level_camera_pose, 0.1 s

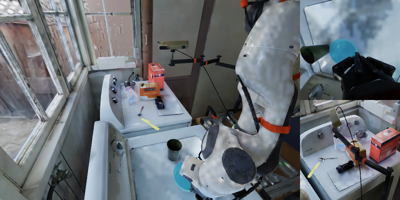R 174 601 246, -5 96 26, 22 27 -94, 3. Camera 665, 0 55 83, 100 0 0
R544650311495596526522527406003

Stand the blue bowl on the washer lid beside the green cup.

R541653310495597526521526406000
